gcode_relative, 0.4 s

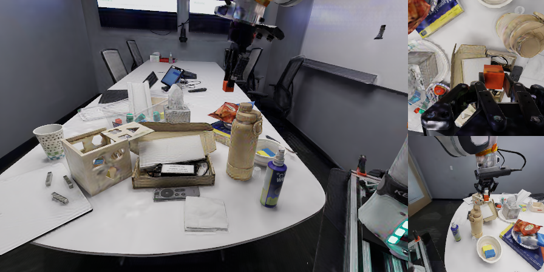R 499 -30 314, 15 6 -99, -76 65 -8, 30. Camera 195 554 443, 50 -74 -45, -82 -57 5

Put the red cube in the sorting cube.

G91 G1 X28.2 Y36.6 Z-4.8 A-0.7 B-1.0 C-0.4 S0.1
